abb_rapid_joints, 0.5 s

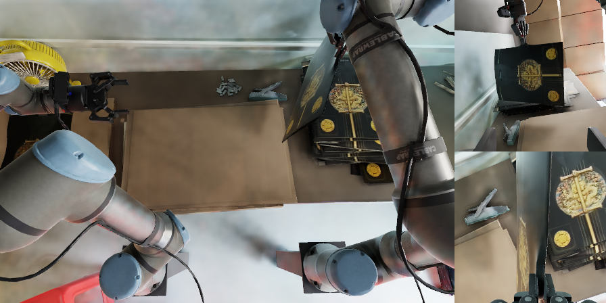R joints -76 -99 -69 -103 92 35, 566 -298 399, 0 0 -100, -36 -93 0, 9. L joints -46 -107 -92 -150 38 181, 488 302 318, 8 -99 -9, -99 -7 -16, 87. Camera 66 16 1002, 34 0 -94, -2 -100 -1
T_ROB_R: MoveAbsJ [-75.7,-99.4,-68.6,-102.7,91.5,35.4], vmax, fine, tool0;
T_ROB_R: g_MoveTo 8.6;
T_ROB_L: MoveAbsJ [-46.5,-107.0,-92.3,-150.0,38.3,180.5], vmax, fine, tool0;
T_ROB_L: g_MoveTo 86.8;

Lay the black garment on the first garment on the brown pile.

T_ROB_R: MoveAbsJ [-63.2,-100.0,-67.6,-102.1,91.5,77.0], vmax, fine, tool0;
T_ROB_R: g_MoveTo 0.0;
T_ROB_L: MoveAbsJ [-58.0,-114.0,-84.0,-159.4,31.3,177.6], vmax, fine, tool0;
T_ROB_L: g_MoveTo 87.5;
